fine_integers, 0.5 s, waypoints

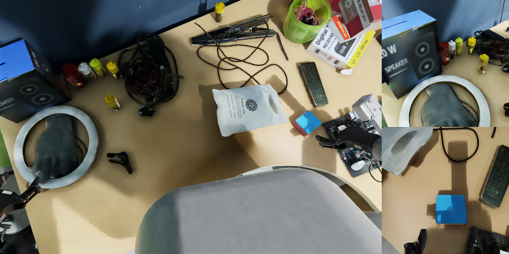R 220 -378 91, 56 26 -79, 42 -91 0, 69. L 258 432 159, 76 -29 -59, -38 -92 -4, 70. Camera 110 44 832, 27 -6 -96, -22 -98 0
21997,-37815,9084,-27741,-6133,-9517,6928,25846,43166,15939,26218,-5446,13518,7040

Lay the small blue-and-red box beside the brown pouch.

26400,-36108,2579,-27757,-6245,-9628,7014,25846,43166,15939,26218,-5446,13518,7040
